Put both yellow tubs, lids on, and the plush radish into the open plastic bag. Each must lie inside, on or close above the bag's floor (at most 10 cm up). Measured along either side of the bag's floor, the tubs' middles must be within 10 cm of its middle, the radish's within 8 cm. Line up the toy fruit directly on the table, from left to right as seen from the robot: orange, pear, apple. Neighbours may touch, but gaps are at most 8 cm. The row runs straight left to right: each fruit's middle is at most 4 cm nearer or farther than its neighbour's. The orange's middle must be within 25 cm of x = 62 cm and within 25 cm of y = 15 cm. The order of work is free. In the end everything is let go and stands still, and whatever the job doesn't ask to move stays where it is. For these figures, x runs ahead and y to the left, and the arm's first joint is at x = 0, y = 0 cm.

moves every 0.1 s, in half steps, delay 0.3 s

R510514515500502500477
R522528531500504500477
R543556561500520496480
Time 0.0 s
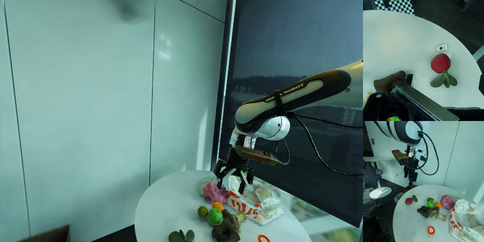C508 R551586378479596483403477490088e624482294

R561580587501536493490
R576600605501552486500
R580610613500564484500
R580612616499568482500
R578612617499572482500
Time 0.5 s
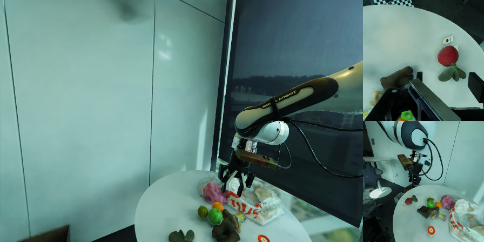C508 R558595388479597486402479504064e622483300

R577610620499572482500
R575606623499572482500
R574606626499572482500
R573608629501574481500
R574610631501574481500
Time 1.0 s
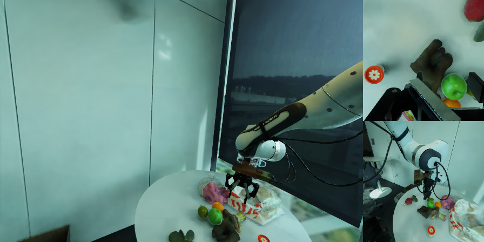C508 R574615408485599494412490547064e618487318

R574612631499574482500
R570610624500570484500
R565610619500566484500
R550602600502550487500
R537594585503538489500
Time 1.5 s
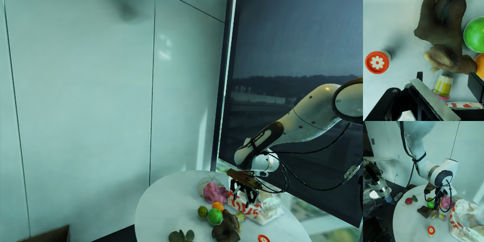C508 R589635428494600498442498581064e614497337

R519576560502522492500
R510560543502514495500
R502534529501508497500
R498516522501506497500
R497502515
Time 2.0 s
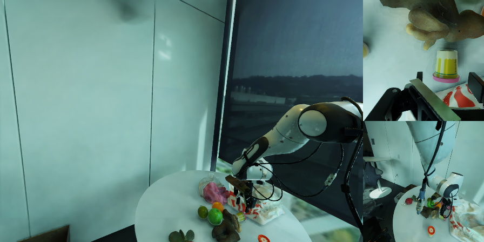C508 R598651441499600499462501592064e610509351

R500498512
R499498507
R500500504
hold
hold
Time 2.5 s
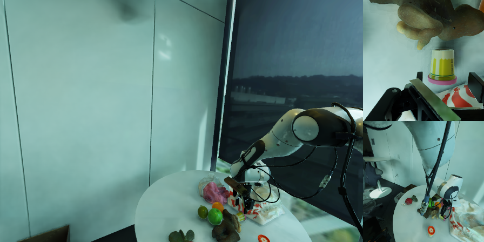C508 R597653443500600500463500593064e609512353

hold
hold
hold
hold
hold
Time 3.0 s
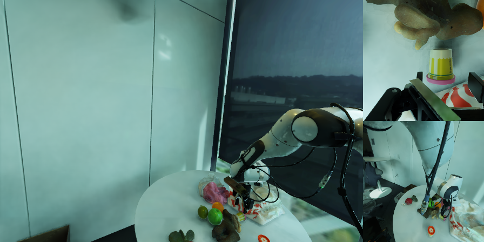C508 R597653443500600500464500593064e609512354

hold
R494484510500486500500
R489468522500474500500
R480466538500450500500
R472468549499430503500
R467478557497416504500
R468488563497412504500
R471500568497410504500
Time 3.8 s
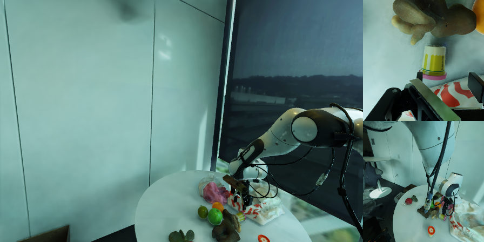C508 R595649448502600501448500585064e609513354

R470506571497408504500
R469508572497408504500
R467510573499408503500
R466510576499408503500
R464510577497408504500
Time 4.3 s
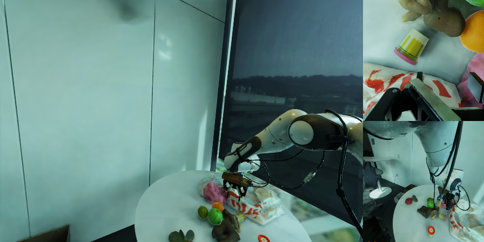C508 R589647458502600500411502546064e611519359

R464512577498406505500
R464514579498406505500
R465522578498410505500
R465528578500414504500
R472536566500436504500
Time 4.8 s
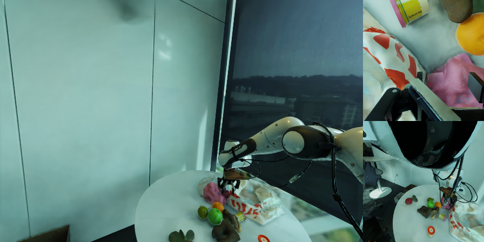C508 R583647470502600500401502490064e611531365

R479542553501456506500
R488532536501474506500
R493518524501482506500
R493506517500488504500
R495496512500490504500
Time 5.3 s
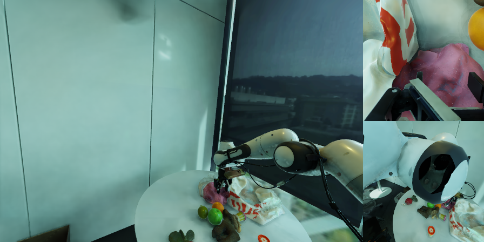C508 R579653478502600500410502456064e610544370

R494494510500492504500
R495496507500492504500
R497500504500494504500
hold
hold
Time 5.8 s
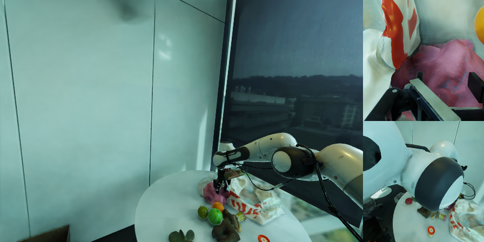C508 R578653480501600500412501453064e610548371

hold
hold
hold
hold
hold
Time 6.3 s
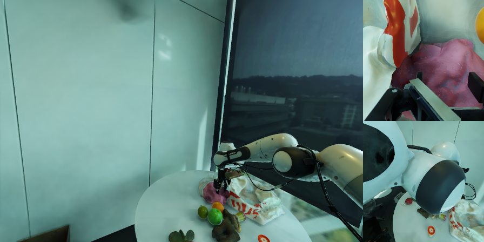C508 R579654480500600499413500451064e611549372

hold
R494478510
R487456518
R475466534
R475480530499498498500
R467504536502498499500
R472522532
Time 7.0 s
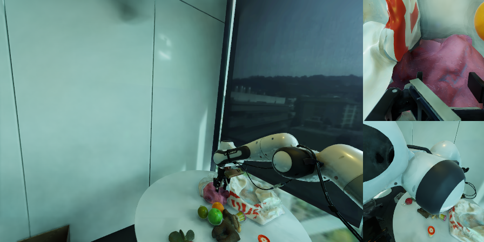C508 R578649483500600500413500451064e610552372

R479524523
R488520516
R493508508
R496498505
R494494501
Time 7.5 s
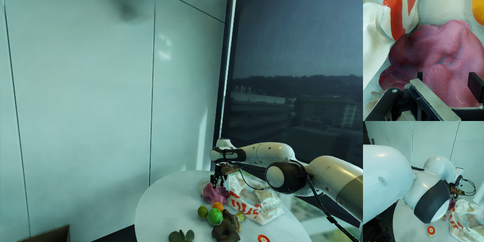C508 R574650487500600501413500451064e607564372

R495494498
R492498498
R494502497
R496504497
hold
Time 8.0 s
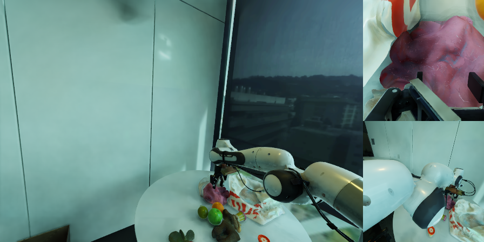C508 R573650488500600502413501450064e606571371

hold
hold
hold
hold
R505494497498504501500
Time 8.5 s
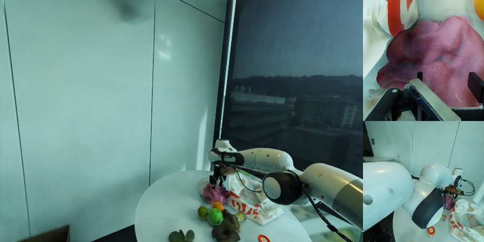C508 R573650488500600502413501450064e606571371

R512488484498510501500
R518478467498520501500e530324500
R529476445498546501500e534280491
R537472418498570501500e534258479
R547478383491588500500e529256466
R557518338481598499500e524270453
R563558308477608499500e517292443
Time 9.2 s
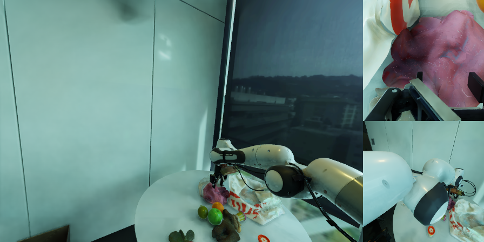C508 R574645493498600509408501461064e607561371

R569580293475612500500e511314437
R572582287475614500500
R573574284477612499500
R569566289478606498500
R562552302481600499500
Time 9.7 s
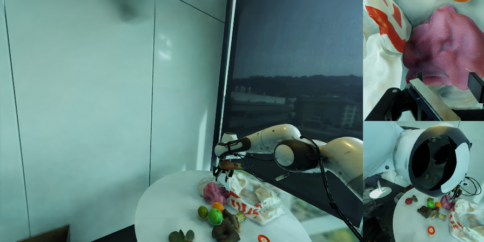C508 R580639485497600509401495514064e610537368

R550528333490596499500
R541502363497594499500
R536494382500588500500
R531498390502582499500
R522508411502560499500
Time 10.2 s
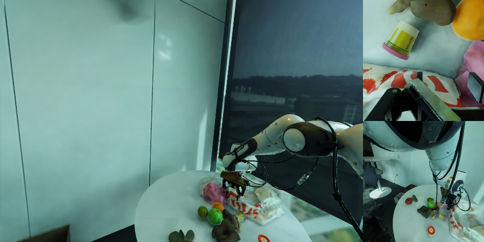C508 R592650458500600499429501570064e609521360

R512516430502540499500
R500510450503524501500
R495502466504514500500
R493494474504508500500
R491490480504506500500
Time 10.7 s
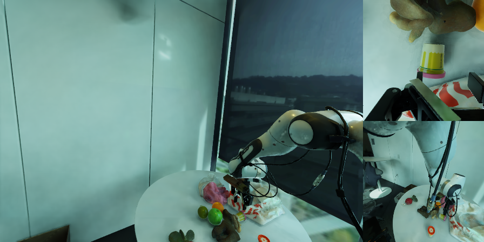C508 R598653447500600498457502590064e609514355

R491488480504504500500
R491488480
R493490479
R496494480
R499498487
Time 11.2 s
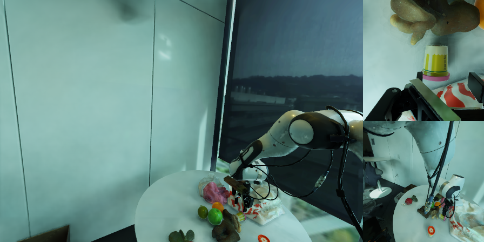C508 R597653446499600499459500591064e608514355

R503502494
R504504500
R503504505
R503504505
R501504506
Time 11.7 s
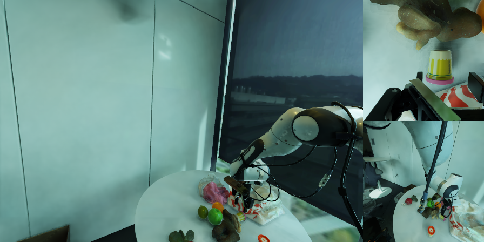C508 R596652443499600500460500592064e608511353

R501504506
R501504506
R501504506
R501504506
R501504506
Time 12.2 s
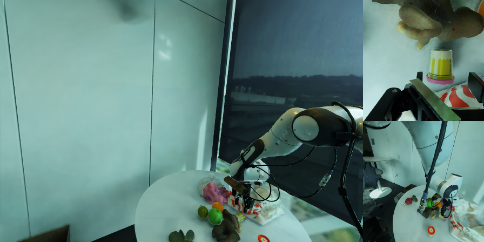C508 R597652443500600500460500592064e608511353

R499502507
R498504505
R497504504
R496504502
hold
hold
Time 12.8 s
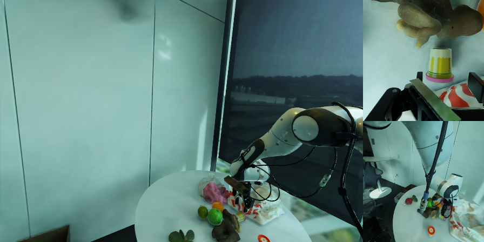C508 R597652443500600500460500592064e608511353

hold
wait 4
R499518498498504501500
R496536497498508501500
R496558497498506501500
R496574502
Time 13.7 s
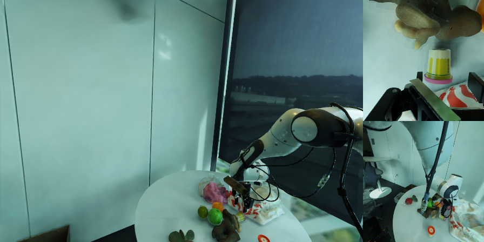C508 R597653444500600500460500592064e608513354

R496574505
R498566508
R496548509
R494532510
R494518510
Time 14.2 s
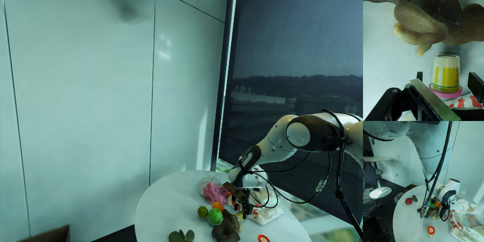C508 R597664442501600498462502592064e607517357

R494510510
R495506507
R497506506
R496504505
R496504505
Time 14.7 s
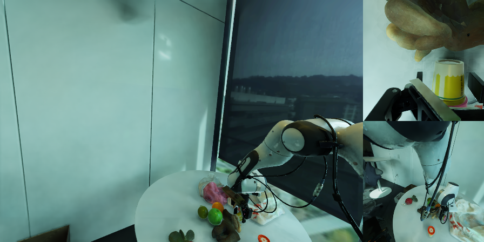C508 R597668443501600498462502592064e607521360

R496504505
R496504505
R497504504503502501460
R498502501501500502460
R500500500500498500460
R500500500500498500460
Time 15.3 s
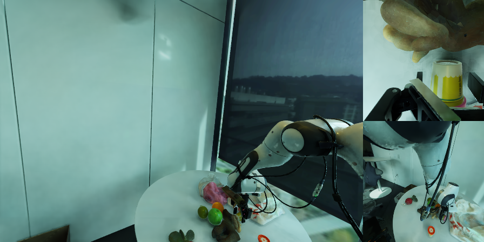C508 R596668443500600499463501593061e607522360

R500498500500498500460
R500498500500498500460
R500498500500498500460
hold
hold
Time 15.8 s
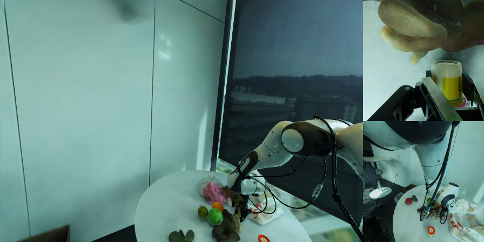C508 R596669443499600499464500593042e607522360

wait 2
R500472500
R500444500
R502400499
R502364492
R506354481
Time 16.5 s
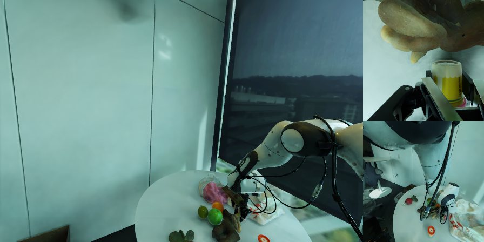C508 R596668444499600500463500593042e607520359

R508360473
R512404464494500497490
R514446463494500497490
R516478462494500494490
R516494466494500494490
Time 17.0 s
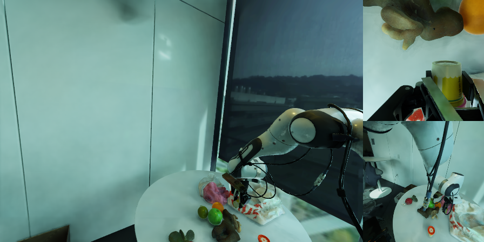C508 R594646448497600502463497593042e608512353

R515496469494500494490
R513492474495500496490
R512488480
R506486485
R502488492
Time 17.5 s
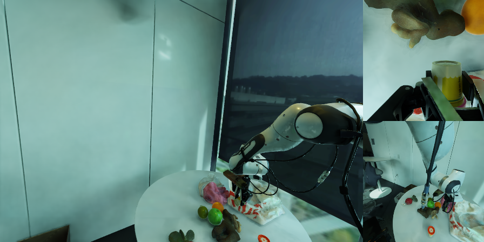C508 R595645445499600501462499592042e609509350

R500494496
hold
R498504501
R499506503
R497504504
